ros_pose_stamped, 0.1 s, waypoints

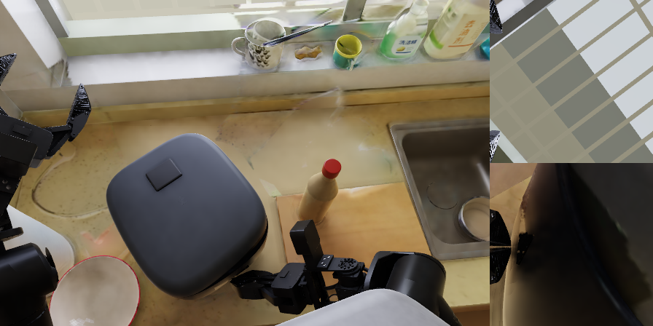R 279 44 65, 22 79 -58, 63 -57 -53, 0. L 578 310 405, 97 -22 9, -12 -78 -61, 92. Camera 149 34 821, 48 -4 -88, -8 -100 0
right_pose: {position: {x: 0.2786, y: 0.0441, z: 0.0647}, orientation: {x: -0.849, y: -0.261, z: -0.248, w: 0.387}}
right_gripper: {position: 0.0000}
left_pose: {position: {x: 0.5783, y: 0.3103, z: 0.4053}, orientation: {x: -0.609, y: 0.290, z: -0.721, w: 0.160}}
left_gripper: {position: 0.0924}

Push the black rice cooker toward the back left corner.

right_pose: {position: {x: 0.2902, y: 0.0465, z: 0.0751}, orientation: {x: -0.850, y: -0.258, z: -0.248, w: 0.387}}
left_pose: {position: {x: 0.5776, y: 0.3098, z: 0.4046}, orientation: {x: -0.609, y: 0.291, z: -0.720, w: 0.160}}
